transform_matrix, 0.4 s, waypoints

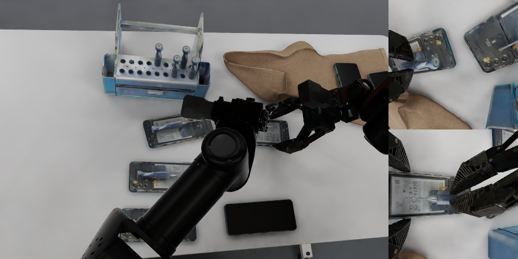R 518 -154 7, 3 53 -85, 100 -6 0, 74. L 522 -92 52, 30 -41 -86, 89 -20 41, 13. Camera 152 207 889, 38 -16 -91, -6 -99 15
right matrix: 0.052 0.998 0.033 0.518 0.845 -0.062 0.531 -0.154 0.532 0.000 -0.847 0.007; gripper: 0.074
left matrix: 0.338 0.891 0.304 0.522 0.891 -0.198 -0.409 -0.092 -0.304 0.409 -0.860 0.052; gripper: 0.013

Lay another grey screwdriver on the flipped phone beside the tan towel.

right matrix: 0.051 0.998 0.033 0.518 0.845 -0.061 0.531 -0.154 0.533 0.001 -0.846 0.007; gripper: 0.055
left matrix: 0.244 0.930 0.275 0.519 0.878 -0.091 -0.469 -0.098 -0.411 0.356 -0.839 0.037; gripper: 0.000
